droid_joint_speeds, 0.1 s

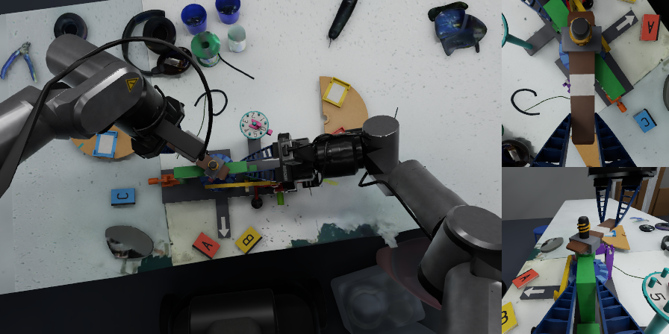R joints -44 -42 65 -44 -161 69 142, 369 -63 105, 2 96 -27, 100 -2 0, 24. L joints -89 38 -90 -62 -68 -68 -1, 430 83 145, -14 -19 -97, -80 60 0, 29. Camera 241 -57 859, 17 -2 -99, -11 -99 0

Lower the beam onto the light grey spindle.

[0.00, 0.00, 0.00, 0.00, 0.00, 0.00, 0.00, 0.91, -0.01, 0.00, -0.01, -0.05, -0.01, 0.02, -0.03, 0.82]
